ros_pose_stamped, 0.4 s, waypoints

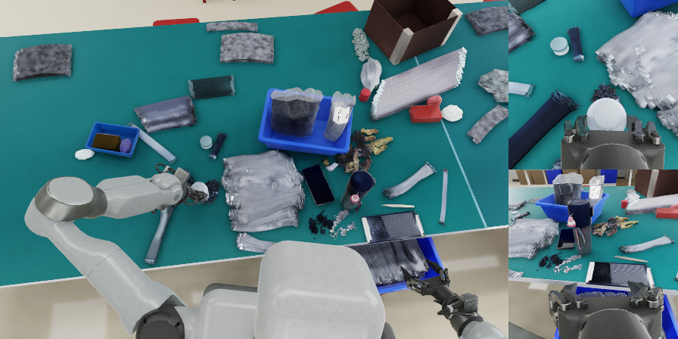R 287 -460 181, 75 29 -59, 36 -93 -1, 89. L 504 277 93, 43 -20 -88, -43 -90 -1, 64. Camera -41 44 1384, 45 3 -89, 10 -100 2
right_pose: {position: {x: 0.2873, y: -0.4598, z: 0.1807}, orientation: {x: -0.878, y: -0.161, z: -0.443, w: 0.086}}
right_gripper: {position: 0.0894}
left_pose: {position: {x: 0.5035, y: 0.2770, z: 0.0931}, orientation: {x: 0.946, y: -0.216, z: 0.237, w: 0.049}}
left_gripper: {position: 0.0641}

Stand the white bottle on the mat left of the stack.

left_pose: {position: {x: 0.4048, y: 0.2727, z: 0.0859}, orientation: {x: 0.926, y: -0.288, z: 0.231, w: 0.072}}
left_gripper: {position: 0.0524}
